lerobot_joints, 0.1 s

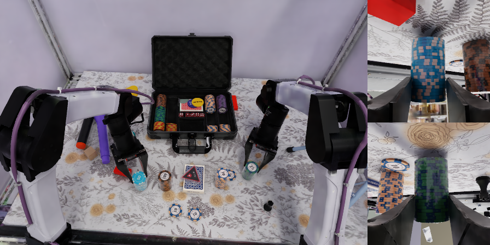R joints 8 123 91 -78 -14 30, 285 -204 58, -35 20 -91, -42 -91 -3, 39. L joints -19 111 74 -69 19 -47, 223 147 62, -33 -22 -92, 51 -86 2, 39. Camera -112 -12 712, 65 4 -76, 7 -100 0
{"right_j1.pos": 7.7, "right_j2.pos": 123.4, "right_j3.pos": 90.9, "right_j4.pos": -78.1, "right_j5.pos": -14.3, "right_j6.pos": 29.9, "right_grip.pos": 45, "left_j1.pos": -19.3, "left_j2.pos": 110.7, "left_j3.pos": 73.9, "left_j4.pos": -69.1, "left_j5.pos": 18.6, "left_j6.pos": -47.5, "left_grip.pos": 45}

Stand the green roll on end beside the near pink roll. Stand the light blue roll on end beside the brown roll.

{"right_j1.pos": 7.5, "right_j2.pos": 125.8, "right_j3.pos": 90.3, "right_j4.pos": -85.2, "right_j5.pos": -16.9, "right_j6.pos": 28.4, "right_grip.pos": 0, "left_j1.pos": -19.3, "left_j2.pos": 110.8, "left_j3.pos": 73.8, "left_j4.pos": -72.3, "left_j5.pos": 19.9, "left_j6.pos": -47.2, "left_grip.pos": 0}
